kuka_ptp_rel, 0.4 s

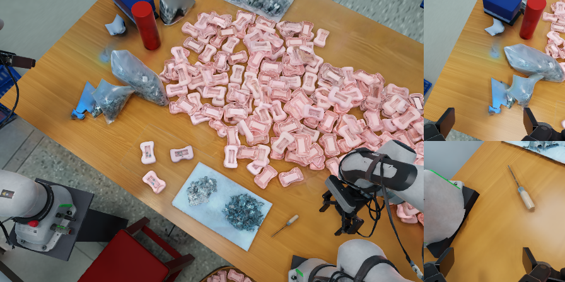R joints -77 4 67 -159 4 121 -127, 189 -472 60, -61 23 -76, 75 48 -46, 90. L joints 3 -64 7 -160 4 124 6, 347 526 394, 47 1 -88, 0 -100 -2, 90. Camera 25 -111 1095, 31 9 -95, 26 -96 0

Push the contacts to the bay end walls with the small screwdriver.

R: PTP_REL {A1 -11.46, A2 8.37, A3 11.10, A4 0.39, A5 -0.82, A6 -0.53, A7 -10.99}
